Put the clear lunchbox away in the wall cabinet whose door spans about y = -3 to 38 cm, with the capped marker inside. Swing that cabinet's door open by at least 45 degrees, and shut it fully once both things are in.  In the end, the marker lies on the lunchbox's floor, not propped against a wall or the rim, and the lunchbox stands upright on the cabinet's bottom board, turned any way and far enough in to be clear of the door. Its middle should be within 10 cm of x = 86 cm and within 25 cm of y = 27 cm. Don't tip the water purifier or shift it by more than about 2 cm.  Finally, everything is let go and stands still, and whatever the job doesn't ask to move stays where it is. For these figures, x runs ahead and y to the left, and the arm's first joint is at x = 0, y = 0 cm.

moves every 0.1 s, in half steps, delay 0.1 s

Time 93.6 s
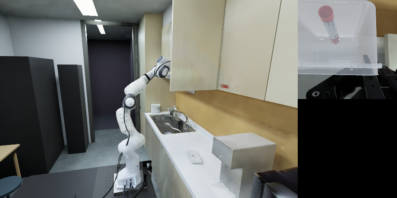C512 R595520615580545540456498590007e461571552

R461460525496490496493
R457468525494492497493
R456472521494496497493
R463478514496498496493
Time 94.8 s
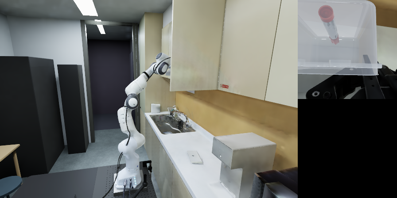C512 R591513618578544545450500587007e465570549

hold
hold
hold
hold
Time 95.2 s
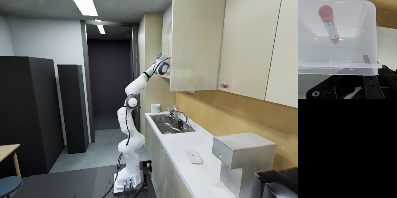C512 R591514618578544544451500587007e465570549

hold
hold
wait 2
R530500500502500498493
R560500499504498496493
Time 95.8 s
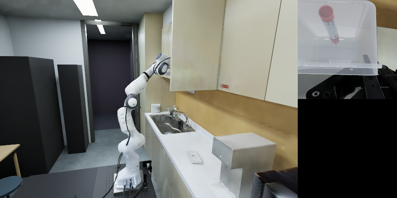C512 R591514618578544544451500587007e465570550

R587500500505498493493
R601498502505496491493
R603490502507494491493
R583480502509492491493
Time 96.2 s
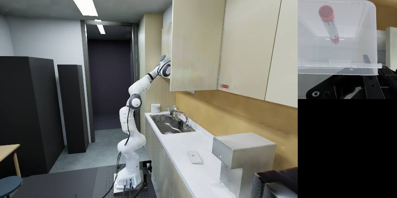C512 R603518618580543541453502588007e472570549

R560464499511492493493
R548452494513492490493e560510499
R536452494511494491493
R550460498507496487493
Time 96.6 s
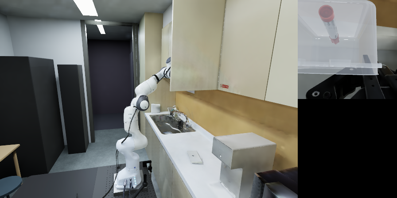C512 R615519617580541544452500588007e483571545

R539468504503498488493
R543470507500500486493
R538468514500498486493
R534466514501498488493
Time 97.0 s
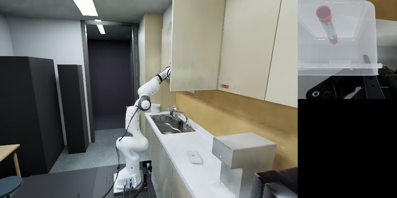C512 R624520616580538546451498587007e489574550

R528472515501498490493
R518478518499498492493
R509482521499496494493
R499484522500494496493
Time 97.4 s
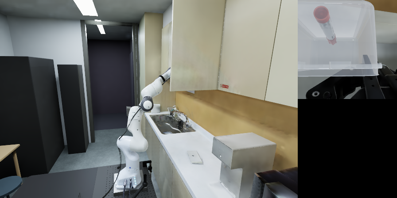C512 R631520616582535545452500588007e495577554

R495486523500494498493
R493490523500494500493
R493494525500494500493
R493498525500494500493
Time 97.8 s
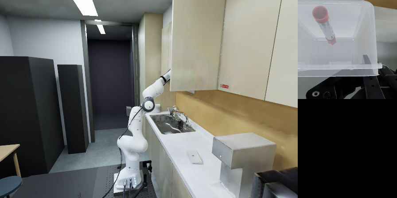C512 R634520616583534544453501588007e498579555

R493500527500494502493
R491500525502492502493
R489500523500492502493
R487500524500494504493
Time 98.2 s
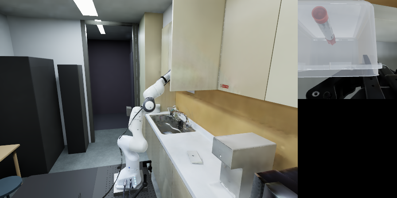C512 R635520617583533544453501588007e500580555

R487500524500494504493
R485500524500494504526
R482502522500494504526
R482502522500494504525
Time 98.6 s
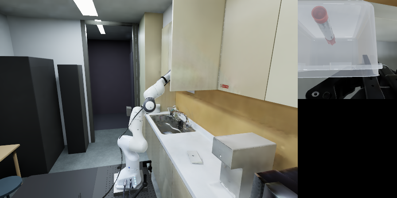C512 R636520617583534544453501588012e501580556

R476486521502494500515
R472474515502494500506
R475474509
R480476502
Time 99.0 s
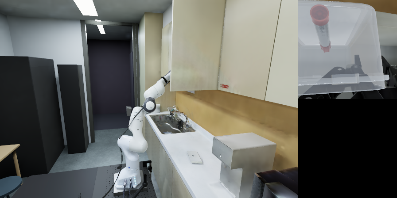C512 R635522620582535545451501587032e501581556

R488482497
R495490495
R500498496
hold
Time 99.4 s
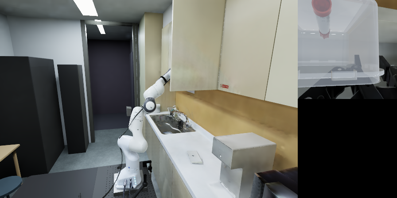C512 R633519620582535547450500587032e501581556

hold
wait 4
R493486493505504489500
R484468488510506481500
R471462479511508477500
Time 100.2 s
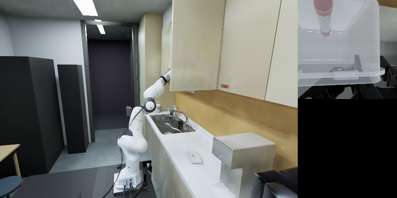C512 R633518619583532546451501587032e499580555

R461470472512508480500
R457486463510508485500
R461500460509506489500
R474514471507502495500
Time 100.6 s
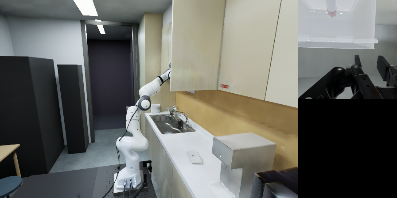C512 R627510615589520541458503591032e488574553

R477522476507500495500
R488522485505500495500
R480512480505504491500
R471508473503508490500
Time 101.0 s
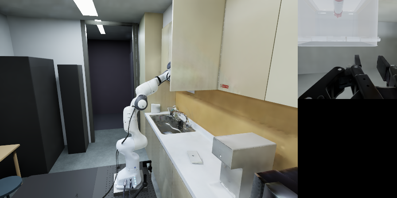C512 R623510610589518541458500591032e479570546

R464504464502512486500
R460514452502518484500
R459528444502522482500
R469554437500524484509
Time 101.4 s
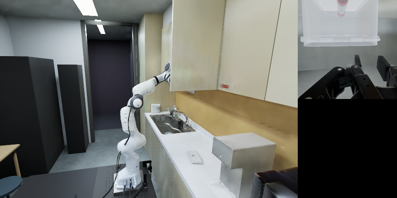C512 R619510606591514539461498592032e471570548

R476576432500526484509
R484580435498524486507
R510570450499520488500
R532556466497516490500
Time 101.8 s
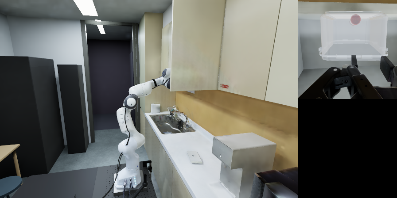C512 R617519600595508531469498595042e462571552

R557536485497512492500
R575518501497508494500
R584504512499506494500
R585490520501504494500
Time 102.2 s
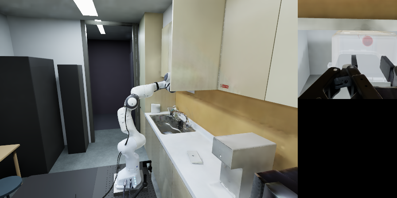C512 R624526599596508526474500597042e465572554

R579478521501502492500
R567474520503500492500e583504488
R552472518503498492500e569506490
R530472513503498494500
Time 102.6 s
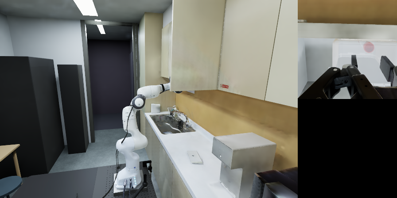C512 R636527602597508524475500597042e478573556

R521472512501498494500
R518478514499500494500
R518484516
R520490512
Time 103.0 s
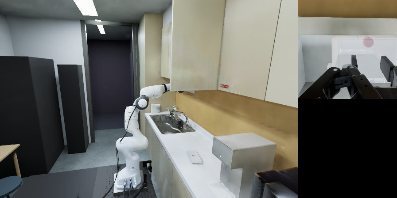C512 R641525604596506526474499597042e484574555

R519490510
R519492510
R520494512
R516494512
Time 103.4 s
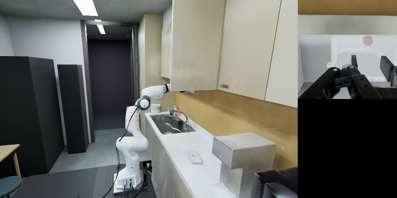C512 R643524605596506526474499596042e487575555

R511496511
R507496509
R505496509
R503496508
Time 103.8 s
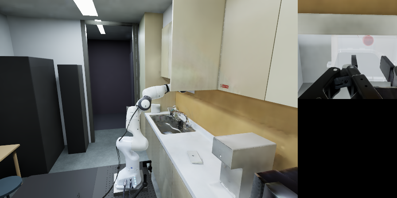C512 R645524605596506526474500597042e489576556

R503496508
R503496508
R501498506
hold
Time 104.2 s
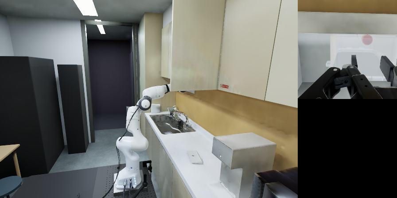C512 R645524606597505525475500597042e489576557

hold
R500498496
R499498494
R499498494
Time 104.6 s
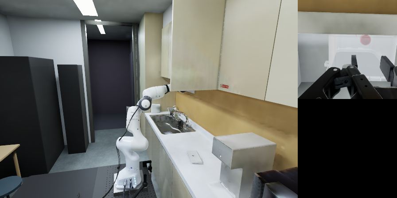C512 R645524607597505525475501597042e490577558

hold
hold
hold
hold
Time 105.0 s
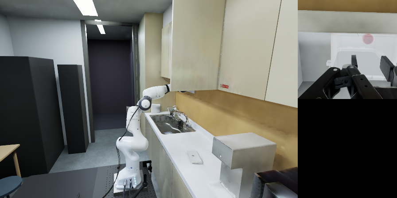C512 R645524606597505525475501597042e489577557

hold
R469504496497494510500
R439506491496490519500
R416510488493486527500
R412524486494484531500
R440542489495484527500
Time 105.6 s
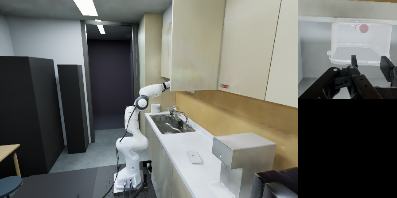C512 R636519604596511526474501597042e483574555

R446558490493484527500
R449566494491484525500
R437574497492482519494
R430582500493482513494
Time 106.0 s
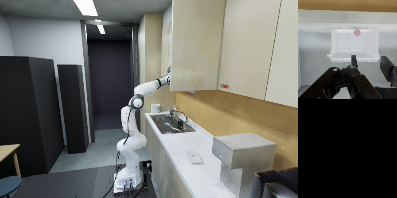C512 R625521602592522533467498594041e473570549

R427592498493484509500
R429606498492484503492
R431616494494486501492
R435622492494486499495
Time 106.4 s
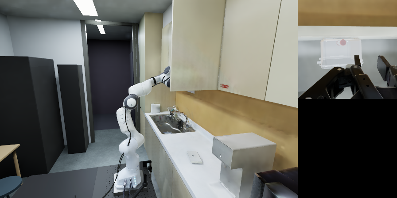C512 R614527603587525543457496590030e461570547

R454606489494492497500
R456608489495494495493
R453610491495492495493
R445620494495488495495e431508446
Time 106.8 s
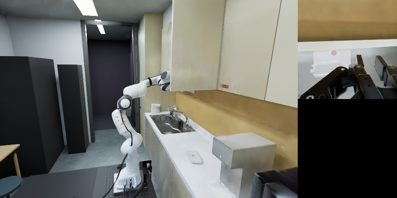C512 R604535603584522550450496586023e449571544

R457606493494492497500e446506452
R453608493494492497492
R449612496495490495492
R439620497495486495495
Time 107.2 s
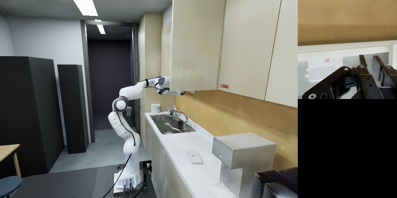C512 R596543602581518555444496583015e441572538

R453608497494490497500
R450608490493490495493
R446608484495488491493
R452606485495488491495
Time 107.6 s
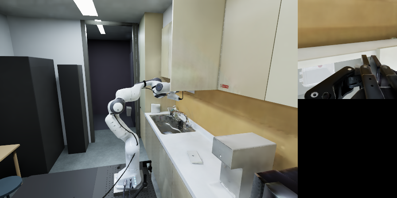C512 R588551601577514562438495578008e435573529

R450604470499486488494
R449600458502484486494
R454588437506482481500
R457578426510480479500
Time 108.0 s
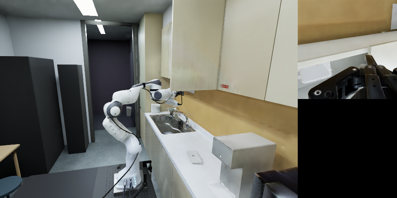C512 R582557596573503568432495573000e431576518

R468568447504484485500
R476558446506486485500
R482550450506486483500
R490546449508484483500
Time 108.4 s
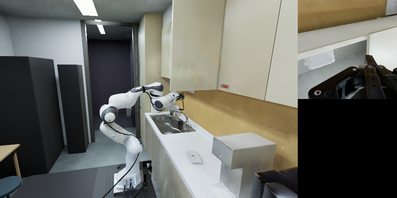C512 R578557583568489572427495568000e425580509

R497544440510486483500
R503540437512486482500
R505536437512486482500
R504544463507488489500
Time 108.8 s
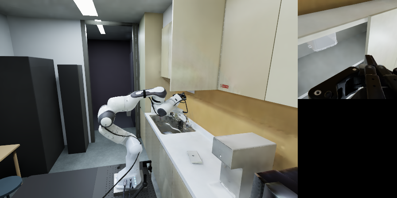C512 R577554569561473574422496563000e424582505

R506542467507488489500
R506540467507488489500
R509536457510486485500
R513544474505488491500
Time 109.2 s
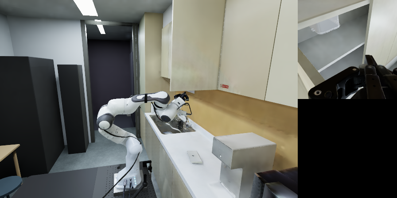C512 R577550557555460574419497559000e424583501

R519548476503490494500
R524548477501490494500
R526544467501488494500
R528548483496490496500
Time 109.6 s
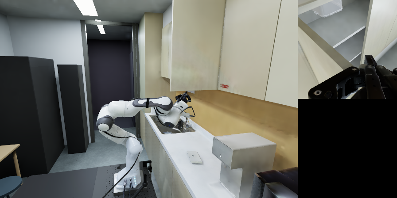C512 R577547545549449571417498556000e426583498

R534546480492492499500
R538544479488494503500
R543540469486494504500
R540514481487494508500
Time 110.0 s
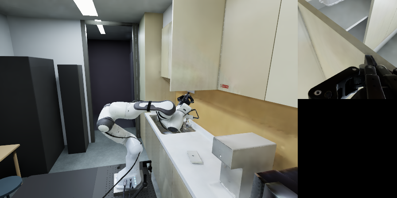C512 R578546533546444570416500555000e429582496

R538488502487492508500
R532458534487492510500
R529438559487492510500
R532468565485494512500
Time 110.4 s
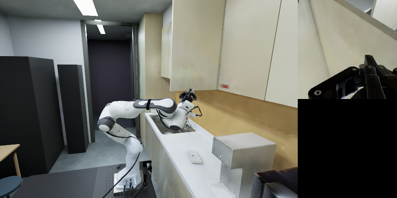C512 R578536526544443569416502554000e431581496

R539504562485496514500
R544536553488498516500
R546552547488498516500
R544556545488500516500
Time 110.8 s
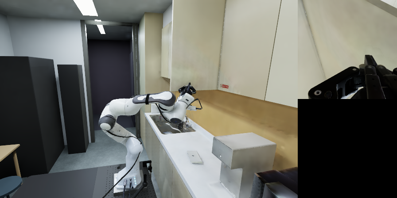C512 R577528528542444571415503553000e432580497

R542554545489500513500
R535546540491500511500
R522534530493498507500
R508520515
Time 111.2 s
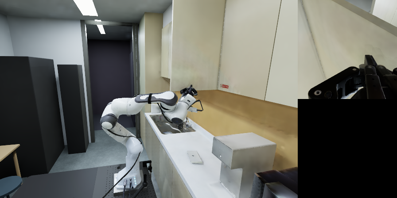C512 R582533533545449573415500552000e434579498

R498508502
R493498495
R491496495
R491496495
R493498495
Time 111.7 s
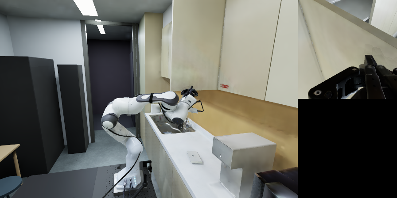C512 R583535534545450574415500552000e436578498

R494500497
R496502498
R498504498
hold
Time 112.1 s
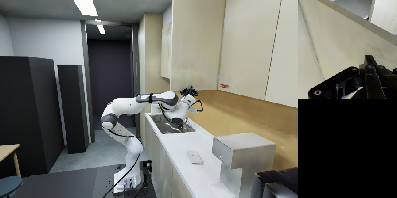C512 R582534534545450574415501552000e435578498

hold
R499500512
R495498525500502500500
R492496537
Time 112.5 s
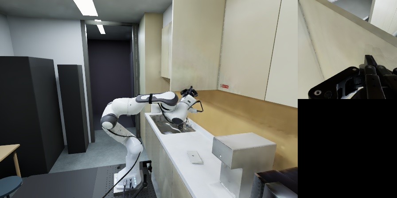C512 R582535534545450574415500552000e435579498

R491494545500504500500
R488492554
R489494560500508500500
R487496580498506500500
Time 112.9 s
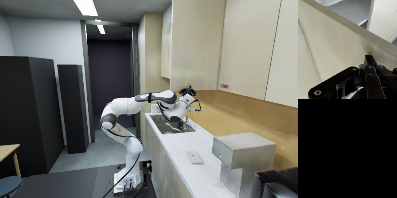C512 R581535540547452574415500553000e433579498

R487496594498506500500
R492496604498506500500
R498496607496506500500
R501496593496506500500
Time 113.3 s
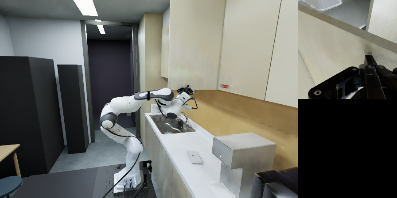C512 R580535552550454573417499556000e431580500

R509496592496506500500
R519498590498508500500
R526498582498508502500
R536498588496508502500
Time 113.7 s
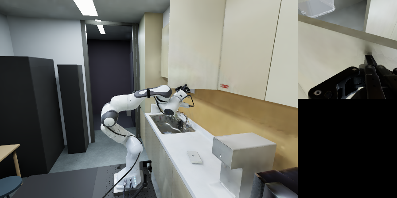C512 R580535565552456573418500558000e431579503

R545496593496508502500
R551492589496508502500
R559492592496508502500
R567492593496508502500
